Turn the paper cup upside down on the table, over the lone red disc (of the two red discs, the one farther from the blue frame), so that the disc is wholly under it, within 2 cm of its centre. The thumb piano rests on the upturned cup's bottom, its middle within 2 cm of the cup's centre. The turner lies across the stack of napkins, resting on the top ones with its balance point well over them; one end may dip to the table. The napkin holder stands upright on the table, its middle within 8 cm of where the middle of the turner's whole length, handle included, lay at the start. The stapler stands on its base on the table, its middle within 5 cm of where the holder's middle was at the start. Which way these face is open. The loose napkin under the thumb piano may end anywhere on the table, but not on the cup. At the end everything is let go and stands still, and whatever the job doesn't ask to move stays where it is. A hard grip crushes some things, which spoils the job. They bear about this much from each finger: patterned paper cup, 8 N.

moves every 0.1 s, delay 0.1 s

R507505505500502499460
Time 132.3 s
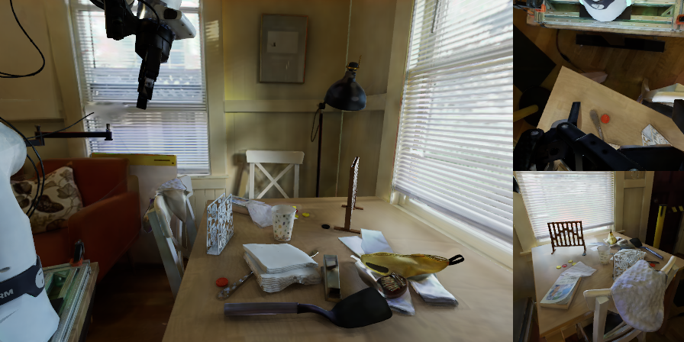C513 R436498399488595470449520584087e360442338

R513511509500505499460
R529523521500511497460
R543534530499516496461
R554542537499520496471
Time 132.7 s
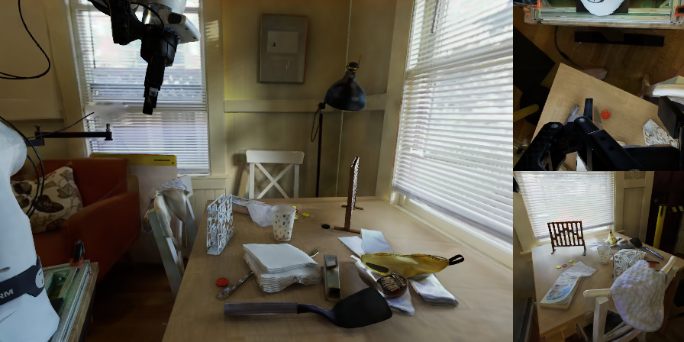C513 R442502403489595472456521587056e364440342

R560547541499522496480
R563547544499524496490
R565545546498524496500
R566543547498524496500
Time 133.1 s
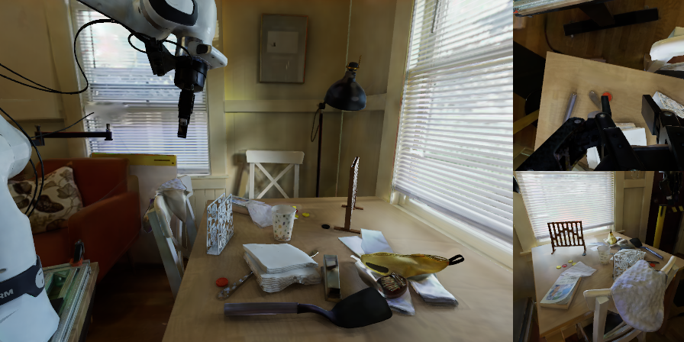C513 R458517414487596475477522595036e379437351

R567542547498523496500
R567542548498523495500
R568543548499524495500
R568544548499524495500
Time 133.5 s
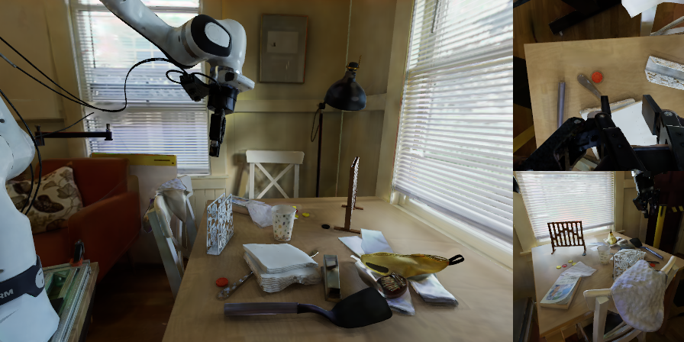C513 R475531427487596476500524597036e400438361

R568544548499524495500
R568544549499524495500
R568545550499524495500
R568545551499524495500
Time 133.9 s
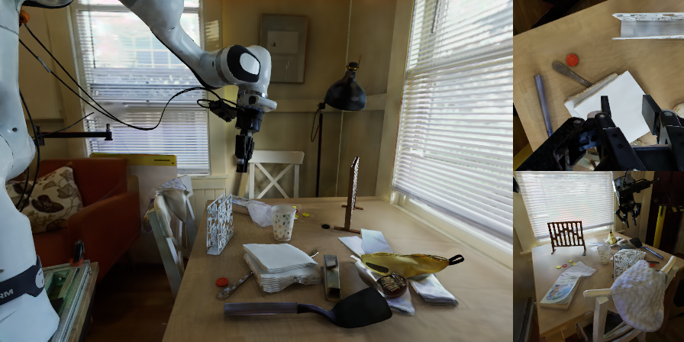C513 R493545439486597479524524594036e421445370

R568546551499523495500
R568546550499523495500
R568546549499523494500
R558538542499520495500
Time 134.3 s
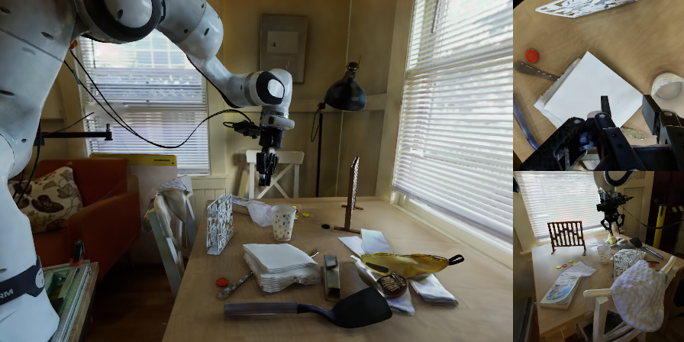C513 R510559452486597482545522586036e438459380

R549530535499516496500
R533516523499510497500
R520505513498506498500
R511497506498504499500
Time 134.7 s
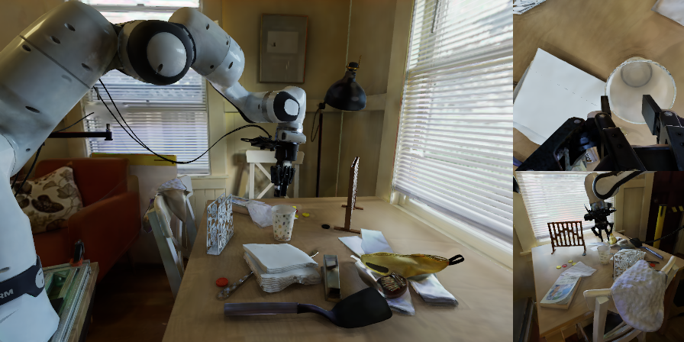C513 R521568460487598485556520581036e446472387

R506493502497503499500
R505493500497502499500
R504495499497502499500
R503498500
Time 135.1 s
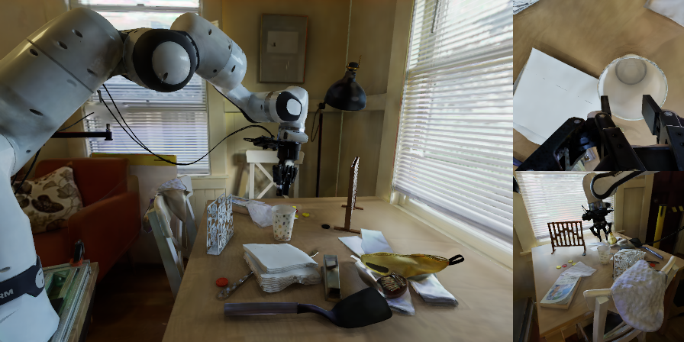C513 R522567461487598484557520580036e447474388

hold
hold
hold
hold
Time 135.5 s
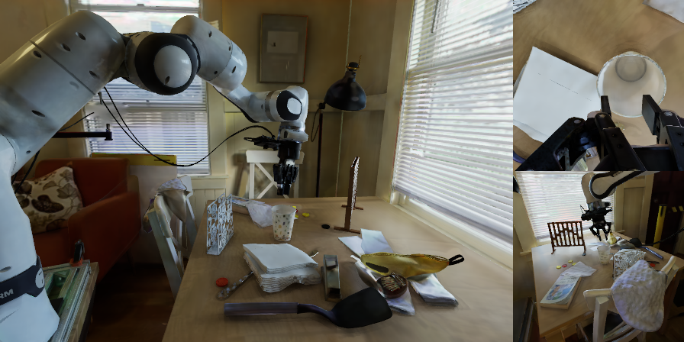C513 R523567461488598483558521579036e447475389

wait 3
R499508501501499500500
R500517502501498500500
R501525503
R502531504
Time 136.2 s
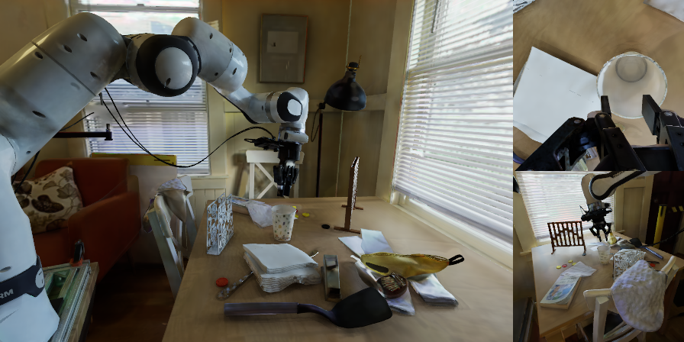C513 R522569461487597482558522579036e448477390

R502530504
R502527504
R502523503
R502521502
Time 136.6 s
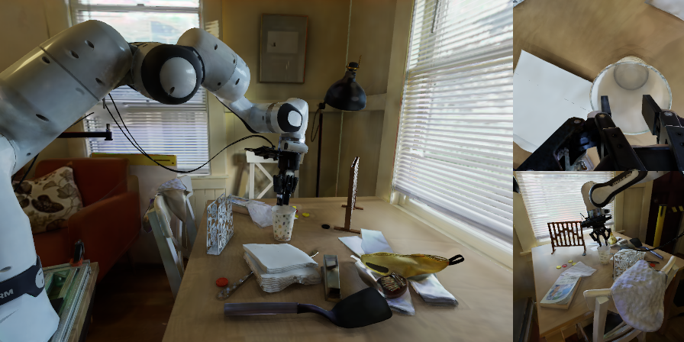C513 R522577461486597482557523579036e449480391

R501521502
R501521501
R496520504
R492518506
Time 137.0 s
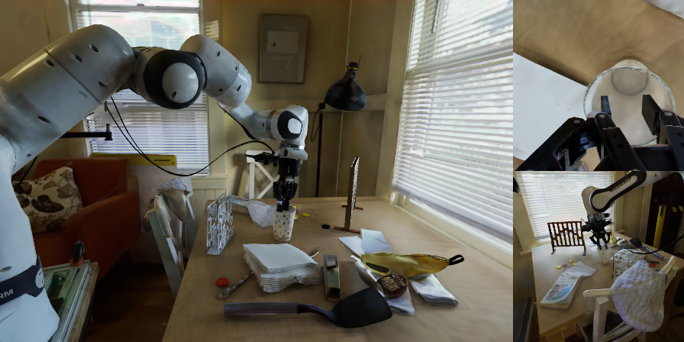C513 R522582461486597482557523579036e450482392

R486513510
R482508512
R481506513
R480504512
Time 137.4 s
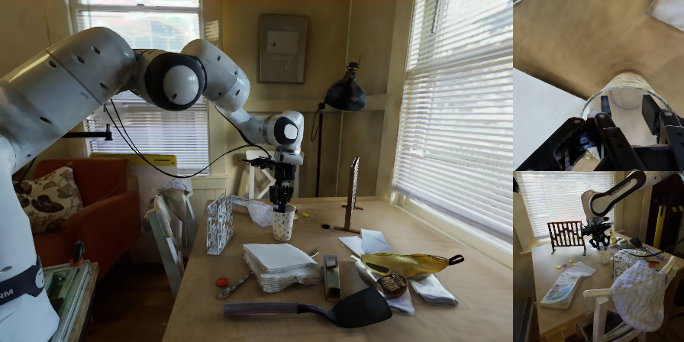C513 R518586465487597482556523579036e449482393

R480504511
R480504510
R479505509
R477507508
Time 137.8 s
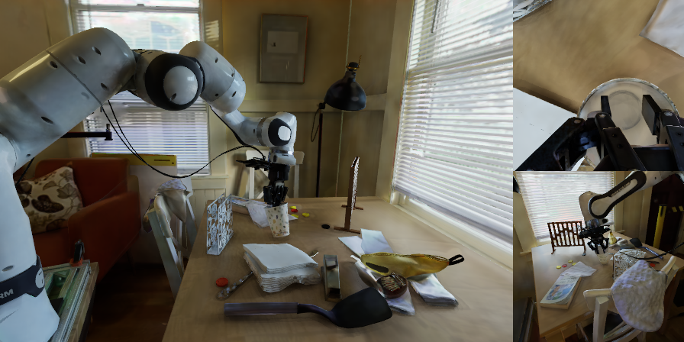C513 R514587469488598482556522580036e447482395

R476508508
R475508508
R475508508
R475508508
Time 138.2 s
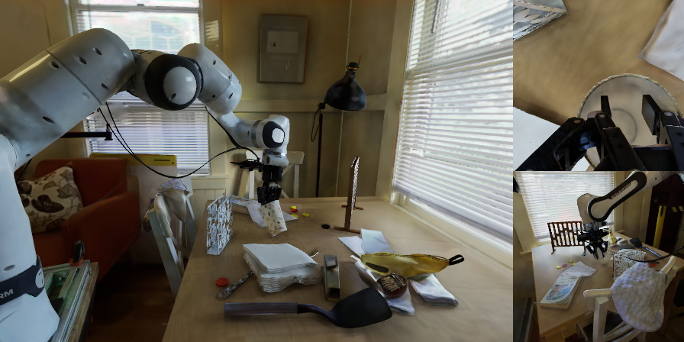C513 R508590473488598482556522580036e446482397

R476506509
R477506510
R478504510
R478503511
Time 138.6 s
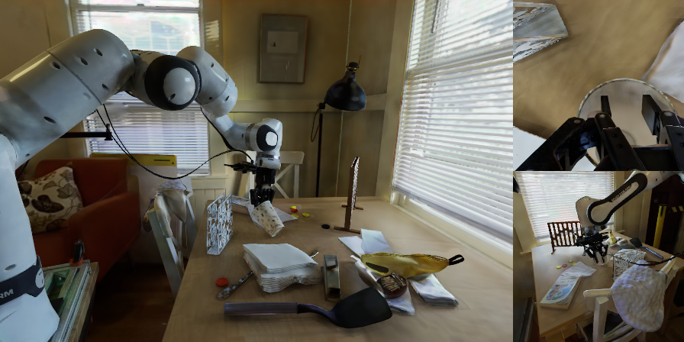C513 R502592477487597481556523579036e444482399

R478502511
R478502511
R480493510503500501500
R481484510504500502500
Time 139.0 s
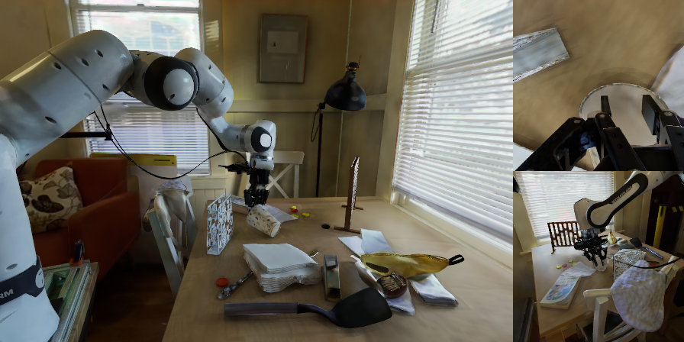C513 R497593480488597481556523580036e443482400

R484465508507501504500
R485449505510502507500
R491446498514503512500
R497450489517502515500
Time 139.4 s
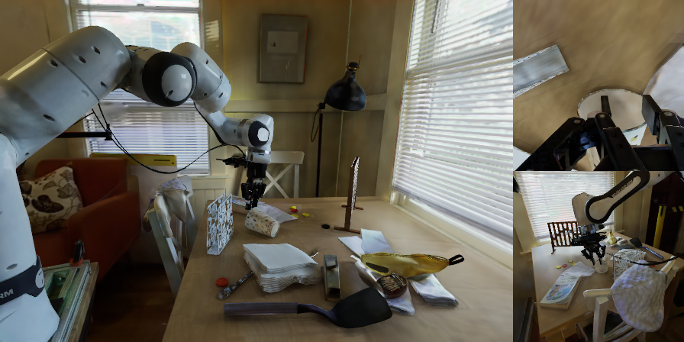C513 R494584485484598488557519580036e443478397

R510466477522501520500
R519482470525501523500
R525494467528502525500
R528499469530502526500
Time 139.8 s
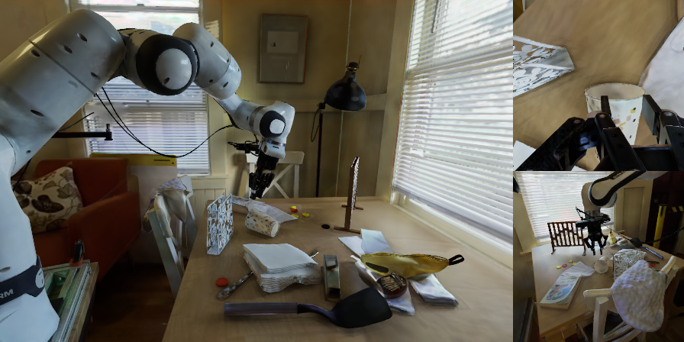C513 R502576477466594508557514581036e449476387

R526503476531502526500
R525506484531502525500
R517511497528502521500
R509516507525502517500
